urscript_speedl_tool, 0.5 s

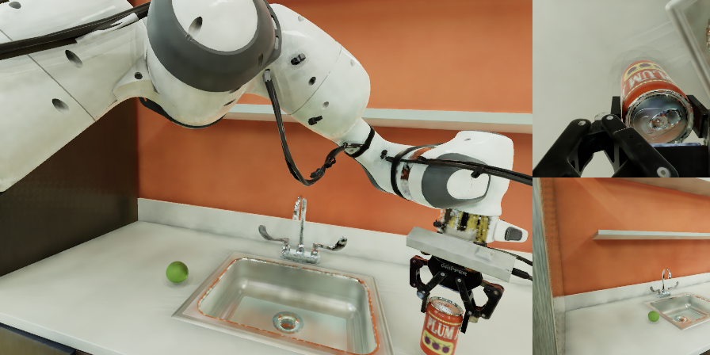R 357 326 444, -2 100 0, -69 -1 73, 58. Camera 427, 1 17 99, 100 -6 0

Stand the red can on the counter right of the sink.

speedl(in_tool([-0.004, -0.006, 0.030, 0.01, 0.01, 0.01]), a=5)
rq_move(199)
